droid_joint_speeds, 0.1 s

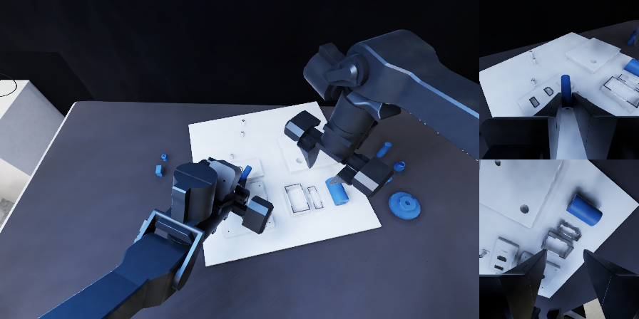R joints 25 122 113 -83 -5 70, 357 -64 111, -7 6 -100, -71 -71 1, 46. L joints -22 80 29 20 4 3, 347 100 81, 76 -38 -53, -45 -89 -1, 11. Camera 118 70 538, 52 6 -85, 5 -100 -4

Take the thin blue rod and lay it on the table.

[0.00, 0.00, 0.00, 0.00, 0.00, 0.00, 0.46, 1.02, -0.15, -0.34, 0.19, -0.04, -0.02, 0.94]
